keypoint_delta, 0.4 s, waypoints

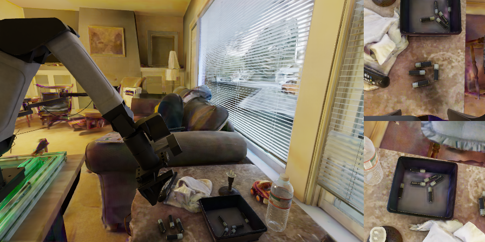R -82 355 465, 45 89 9, 21 -1 -98, 74. Camera 500, 1 26 97, 100 -3 0

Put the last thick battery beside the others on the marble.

R500492497500499502502499502
